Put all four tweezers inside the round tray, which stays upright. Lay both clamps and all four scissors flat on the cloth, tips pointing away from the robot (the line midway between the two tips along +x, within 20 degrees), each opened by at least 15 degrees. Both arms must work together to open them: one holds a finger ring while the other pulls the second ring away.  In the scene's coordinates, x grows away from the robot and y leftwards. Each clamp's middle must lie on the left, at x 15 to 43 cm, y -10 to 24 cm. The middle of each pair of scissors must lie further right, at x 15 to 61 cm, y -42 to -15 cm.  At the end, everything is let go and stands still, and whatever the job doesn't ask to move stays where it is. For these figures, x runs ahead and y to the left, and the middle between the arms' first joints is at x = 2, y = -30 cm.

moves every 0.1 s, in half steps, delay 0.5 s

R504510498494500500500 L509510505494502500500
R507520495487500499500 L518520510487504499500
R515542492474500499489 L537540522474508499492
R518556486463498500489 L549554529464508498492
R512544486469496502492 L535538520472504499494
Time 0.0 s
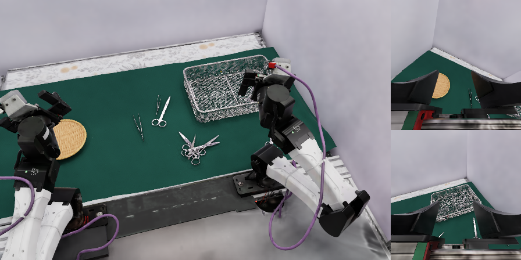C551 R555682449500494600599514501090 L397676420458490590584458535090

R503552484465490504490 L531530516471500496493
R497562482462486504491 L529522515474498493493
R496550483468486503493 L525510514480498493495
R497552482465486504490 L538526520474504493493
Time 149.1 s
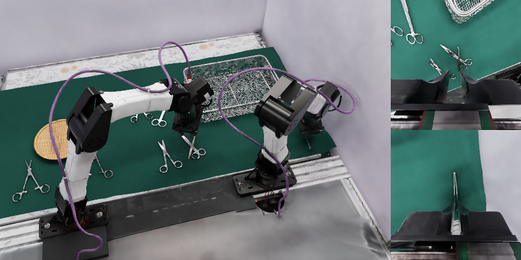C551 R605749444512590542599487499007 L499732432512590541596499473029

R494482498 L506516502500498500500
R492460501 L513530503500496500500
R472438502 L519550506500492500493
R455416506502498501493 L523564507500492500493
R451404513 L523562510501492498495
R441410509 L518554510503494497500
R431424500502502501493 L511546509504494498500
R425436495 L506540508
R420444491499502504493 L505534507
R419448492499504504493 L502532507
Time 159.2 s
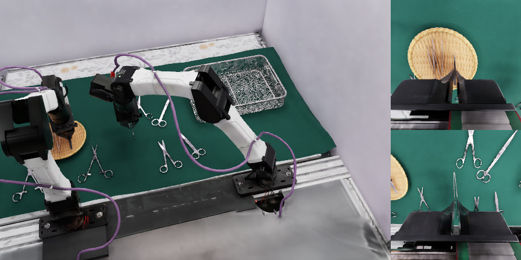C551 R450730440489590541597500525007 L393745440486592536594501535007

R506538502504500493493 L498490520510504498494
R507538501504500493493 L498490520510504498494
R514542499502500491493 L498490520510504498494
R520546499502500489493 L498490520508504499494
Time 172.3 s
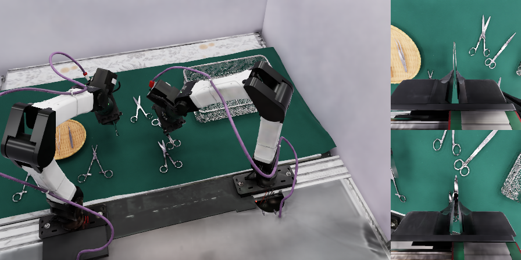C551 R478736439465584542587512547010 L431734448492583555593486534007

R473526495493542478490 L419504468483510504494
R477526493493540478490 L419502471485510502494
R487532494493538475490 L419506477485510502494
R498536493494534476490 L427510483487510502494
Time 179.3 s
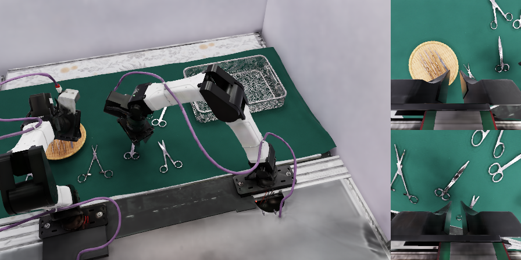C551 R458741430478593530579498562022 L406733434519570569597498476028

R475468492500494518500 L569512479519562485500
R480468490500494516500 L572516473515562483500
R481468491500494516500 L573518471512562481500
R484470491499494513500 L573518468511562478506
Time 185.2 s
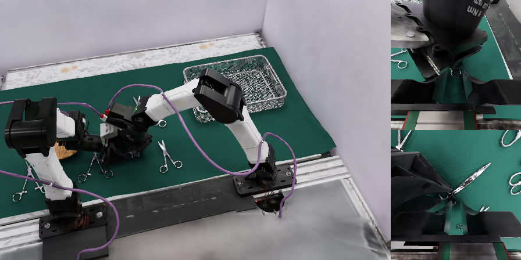C551 R454749427469591526568502573022 L448747423593534512513500401043

R503506500 L497508497
R503506500 L497508497500502503460
R503506500 L497508497500502503460
R503506500500500497477 L497508497500502503471
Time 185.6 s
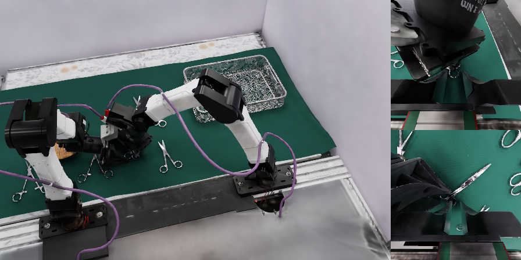C551 R453750427468591527568502573022 L448748422593534512513499401043

R503506500500500497477 L497506497499500504473
R504506501500500497487 L496506499499500504473
R504506501500500497494 L497508497499500504473
R504506501500500497494 L497508497
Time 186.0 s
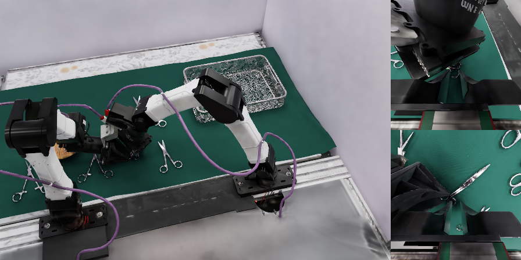C551 R453750427468591527568502573022 L448748421593534512513499401029

R503506500500500497494 L497508497
R503506500 L495508496
R503506500 L495508496
R503506500 L495508496
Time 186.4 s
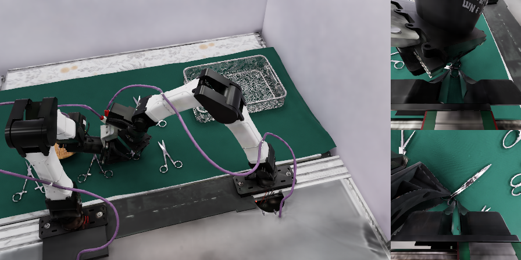C551 R453749426468591526568503573006 L449748422594533512513499401028

R503506500 L497508497
R509504502500492497494 L497506497
R513504503500482497494 L497504497
R520502507500466497494 L495504496
R527502508498452499494 L497504497
R523502507498460499494 L497504497
R523502510498458499494 L497504497
R523502510500460497494 L496504499
R525502511500458497494 L497504497
R523502513500456497494 L497504497
R525502514500456497495 L496504499
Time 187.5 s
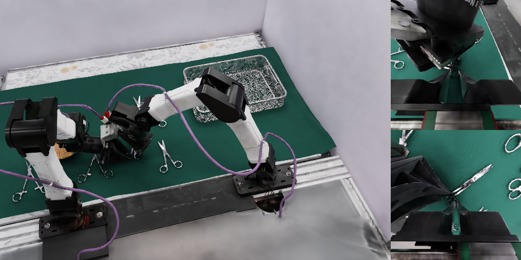C551 R454749427465591523559503581006 L449748422594533512513499401028

R521500513501462498495 L496504499
R519502512501468498495 L497504497
R516502509501478498495 L497504497
R512500508501486498495 L497504497
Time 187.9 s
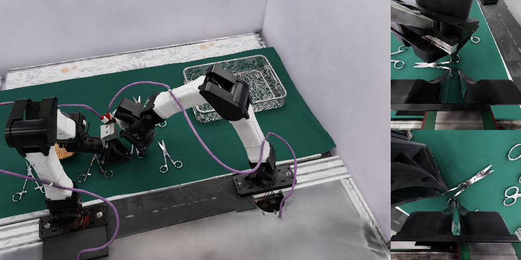C551 R456749428461591516545503589006 L448748422594533512513499401028

R510500506501490498514 L497504497499500504516
R510500506501492498509 L497504497499500504516
R512500505501492498508 L497504497499500504516
R510500504 L497504497
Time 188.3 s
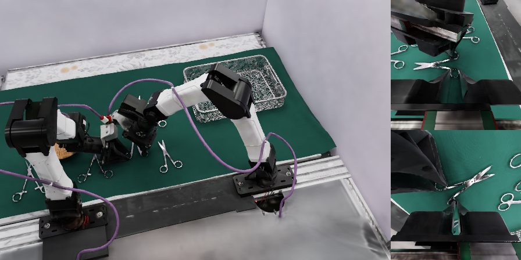C551 R458749429460591509531504595005 L448748422594533512513499401028

R511500502 L497504497
R510500501 L497504497
R510500501 L497504497
R510500501 L497504497
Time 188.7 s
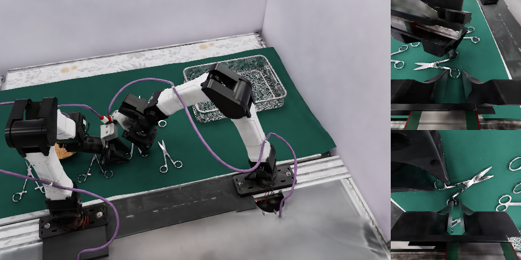C551 R458749429459591509527503596015 L448748422594533512513499401042

R510500501 L497504497
R510500501 L497504497
R502478504502498504500 L497504497
R495456506502498510500 L497502497
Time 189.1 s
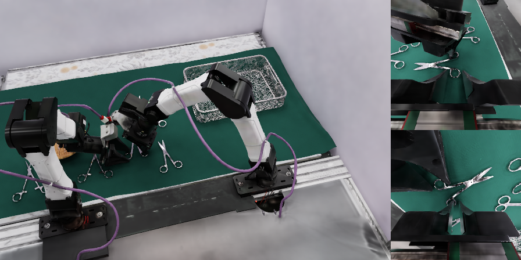C551 R458749430459591509526502597014 L448748422594533512513499401043

R490428518505502518500 L497502497
R486402528509504526500 L497502497
R484388531509504529500 L497502497
R490396539509520526500 L497502497
R500416543507532517500 L497502497
R516442551503546508500 L497502497
R531454559499556504500 L497502497
R537456567499560504505 L498490506506500505500
R538458568498562506505 L498478514513500506500
R540458567498562506506 L495458530526500507500
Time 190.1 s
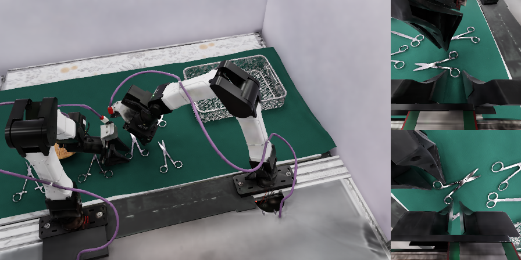C551 R458742434454588513530501595014 L448748422594533512513499401043

R538460566496562505500 L494438546539500505500
R537462561496562505500 L502412552541502499500
R534464562496562505500 L511390555539502492500
R518466543499546504500 L513406549531504490500
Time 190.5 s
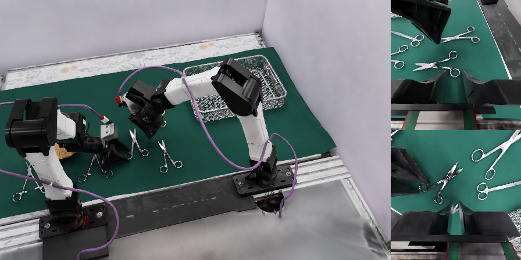C551 R464743442462589523551500586017 L448748422593534512513500401043

R513474533497542503500 L525432562514508491500
R509476524497540503500 L533462574495514490500
R507474525497540503500 L539474582487516491500
R510478528500530506500 L540484588484516491500
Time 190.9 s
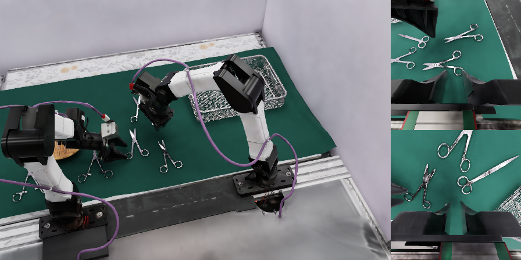C551 R472742451471591531573500568021 L447744425591539516513511401043

R513484533502522507500 L539486582485514490500
R515488532503514505500 L539486580488514489500
R509488524503510505500 L529480558494512489500
R502488515503506505500 L527478548495510488500
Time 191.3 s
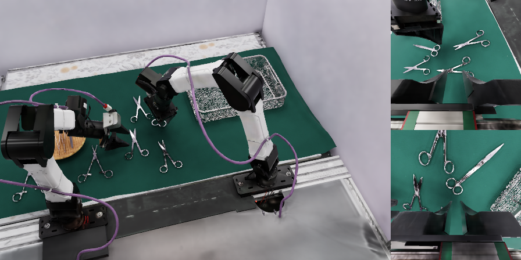C551 R476743455479592533584500553021 L450738433591539514509516402043

R498486509503504505500 L525474544496510486500
R496484507503504505500 L527476548496510486500
R496484507503504505500 L527476545499510486500
R496484507503504505500 L524472537499508486500
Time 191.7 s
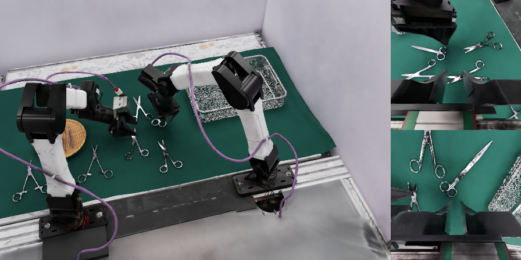C551 R478744458482592534589500545021 L454741446591541504502505400043

R496484507502504504500 L522470530500506484500
R498484506502504504500 L519468524502504486500
R498484506 L519468524503504484500
R496484505 L519468527503504484500
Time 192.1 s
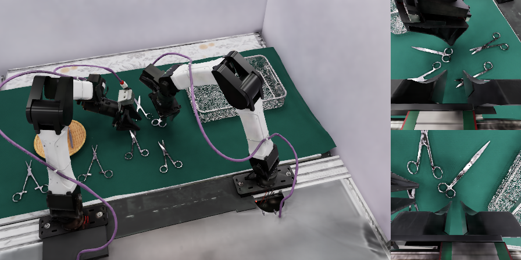C551 R479744459482592535589501545021 L457743452591542499499501400043

R495486503 L522468533503506484500
R496486502 L520470531503506484500
R496486502 L519468524505504483500
R496486502 L517466515505502483500
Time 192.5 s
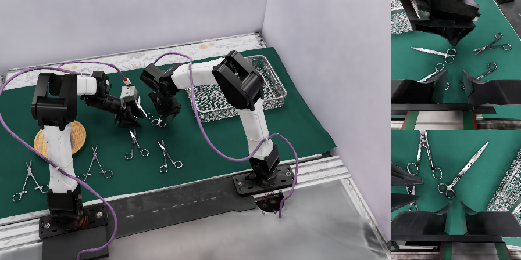C551 R479744459482592535590501544021 L458744455591542496497497400043

R496486502 L515464513505502483500
R496486502 L515464513506502484500
R497490503 L514464515507502483500
R500494500 L515466516507500483500
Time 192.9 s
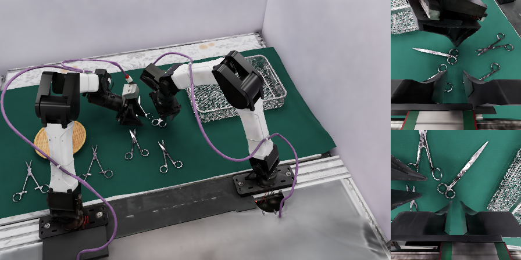C551 R479744459482592535590501543021 L459744457591542494495496400043

L514470512506500484500
R503504497 L510478506503500487500
R501504498 L508484507502500491500
L505488507
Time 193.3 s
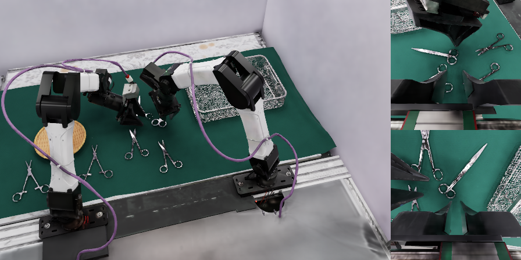C551 R478742460481591536590502543021 L459744458591542493494496400043

L502494507
hold
hold
hold
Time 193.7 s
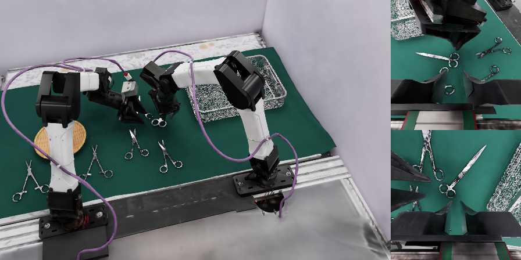C551 R478742460481591536590502543021 L460741458593537493494497400043

hold
hold
hold
hold
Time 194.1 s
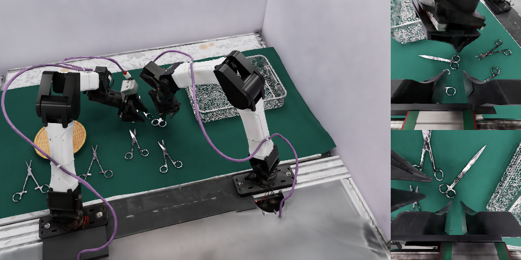C551 R478742460481591536590502543021 L461740459594535493493499400043

R498512506 L518510497
R494520510 L537518495499502502500
R494522510 L538520493
R492528512 L536532486497504503500
R494534513 L525538487
R494538513 L516544490495500503500
R495538512 L513548488495500503500
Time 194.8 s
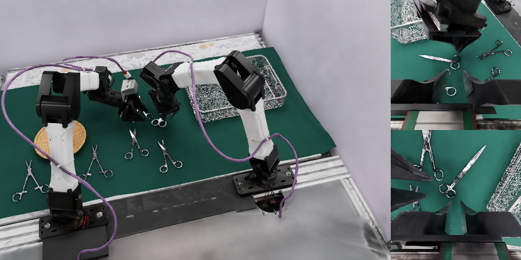C551 R478742460481591536590502543021 L462740460594535494494499400043

R496536510 L510548485493500505500
R499538507 L506546484493500505500
R500542506 L502544486493500505500
R502546504 L498544487493500505500
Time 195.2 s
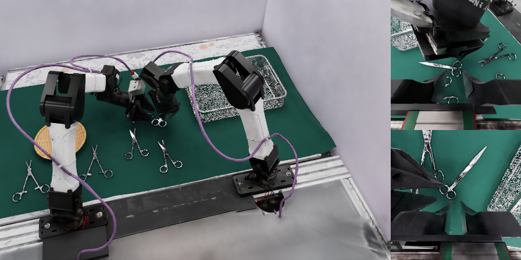C551 R478743460480591536590502543021 L468740460594534492491501400043

R504548501 L498546485493500505500
R508550499497498495500 L498544485493500505500
R510548498497498495500 L498538485496500505500
R510544498497498495500 L498532485495500506500
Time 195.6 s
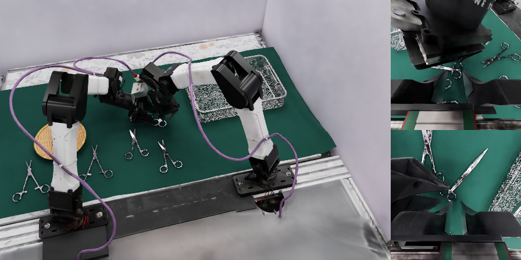C551 R477744461480591537590503543021 L470743460594534492491501400043

R510540498497498495500 L497530482493500505500
R510538498497498495500 L496528483493500505500
R511538496495498493500 L496528483493500505500
R513534498495498493500 L498526485493500505500
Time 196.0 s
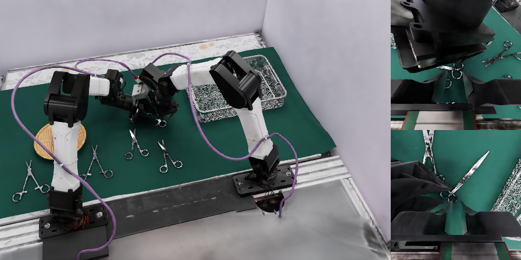C551 R476745462479590538590504543021 L470746460594534492491501400043

R510522498 L498520490
R503506500 L498510496
R504506498 L498510496
R504506498 L498508496
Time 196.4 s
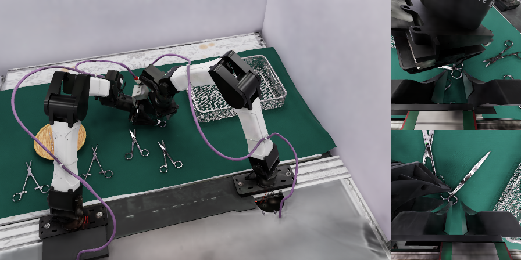C551 R476747462479590538590504543021 L470747460594534492491500400043

R504506498 L498508496500500503460
R503506497 L498510496499500504460
R505506497498500499479 L497508497499500504470
R504506495498500499479 L497508497499500504471
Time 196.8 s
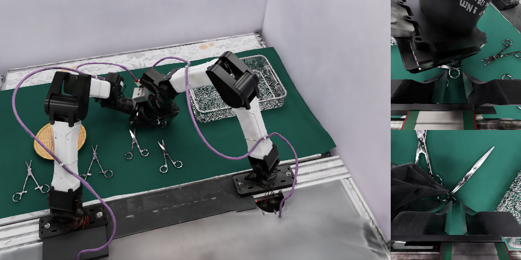C551 R476749462480591537590502543021 L470748459594534491491498400043

R502508494497500500487 L497508497499500504471
R504508495498500499494 L497508497
R504508495498500499494 L497508497
R504508495498500499494 L497508497
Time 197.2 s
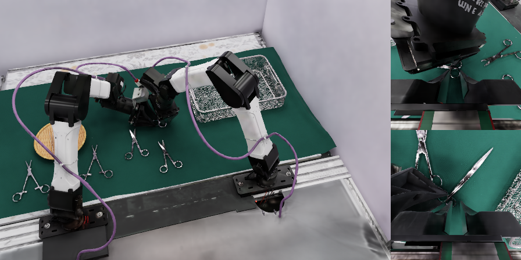C551 R477749462480591537590502544017 L470748459594534491491499400030

R504508495 L497508497
R504508495 L497508497
R504506495 L497508497
R504506495 L497508497
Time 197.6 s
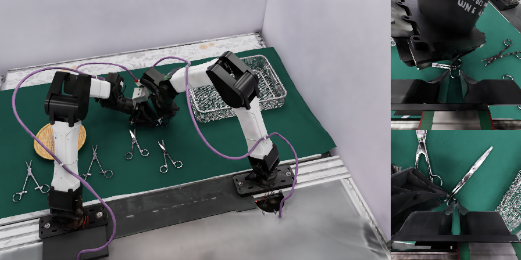C551 R477749462480591537590502544006 L470748459594534491491499400030

R508506497497492497494 L497508497499498504490
R513506498493482496494 L497506497
R518504500491468495494 L497506497499494504490
R526502501488458492494 L497506497499490504490
R533504505488450489495 L497506497499488504490
R537502509489446485495 L498506499499486504490
R540504512490446484495 L497504500500488506490
R541504514492448482495 L498504499500488506490
R535504512493458483495 L498504499499490507490
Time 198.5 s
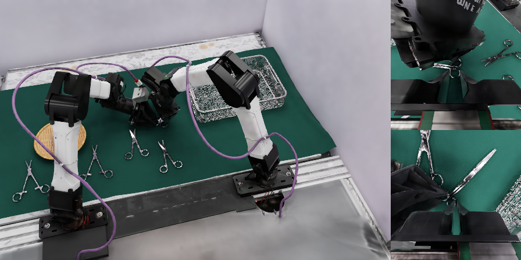C551 R477750463477591533586504551005 L470748459594533492492499400030

R533504513495462482495 L497506497499490507490
R532504515496464483495 L498504499499490507490
R529504515496468483495 L498506496499492507490
R528504514496472486495 L498506496499492507490
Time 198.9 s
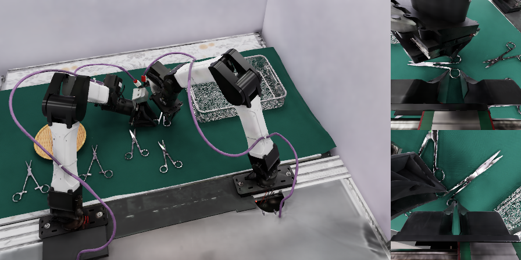C551 R479750464471593522571505570005 L470748459595532497498499400030

R525504514496476486495 L498506496499492507490
R522504511498484487495 L498506496499494507490
R519504509499492489495 L498506496499496507490
R517502507498498490514 L498506496498498506514
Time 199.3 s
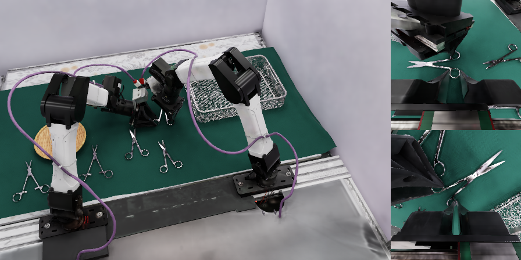C551 R481750465471595514556505583005 L470748459595532501502499400030

R516502506499500492509 L498506496499498507514
R516502506499500492508 L498506496499498507513
R511502502498500493500 L498506493498498506500
R508500497498500493500 L497506492496498507500
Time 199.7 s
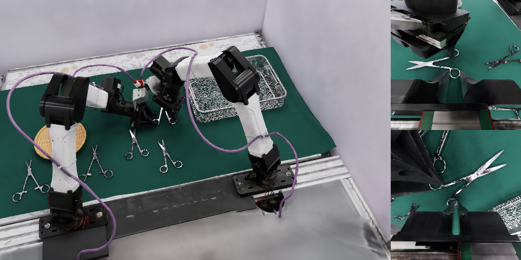C551 R482750466472595510546505588005 L470748459595532503504499400030

R507502495497500495500 L497506492496498507500
R507502495 L497506492496498507500
R507500495 L497506492495498506500
R507500495 L497506492495498506500
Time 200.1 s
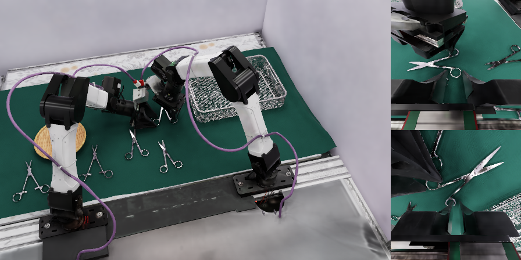C551 R483750468473596510546503589014 L470748460594533504504500400043

R507500495 L498506493496498507500
R504500495 L498506493496498507500
R504500495 L497506492496498507500
R501500496 L497506492496498507500
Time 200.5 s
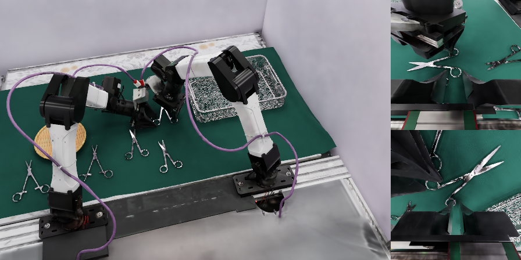C551 R483750468474596510546503589014 L470748460594533504504500400043

R501500496 L497506492496498507500
R501500496 L497506492496498507500
R494478500503500505500 L498506493496498507500
R489456506508500509500 L498506493496498507500
